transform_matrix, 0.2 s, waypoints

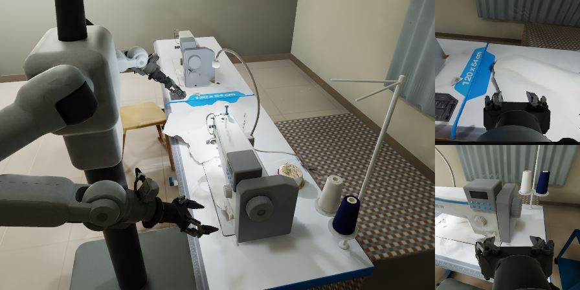R 300 -334 181, 80 22 -56, 26 -97 -2, 89. L 338 559 130, 72 -4 -69, 3 -99 10, 68. Camera 191 -940 857, 17 80 -57, 98 -21 0
right matrix: 0.550 0.255 0.796 0.300 0.129 -0.967 0.221 -0.334 0.825 -0.018 -0.564 0.181; gripper: 0.089
left matrix: 0.691 0.033 0.723 0.338 0.094 -0.995 -0.044 0.559 0.717 0.099 -0.690 0.130; gripper: 0.068

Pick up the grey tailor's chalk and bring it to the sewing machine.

left matrix: 0.720 0.142 0.679 0.347 0.171 -0.985 0.025 0.589 0.673 0.098 -0.733 0.111; gripper: 0.067
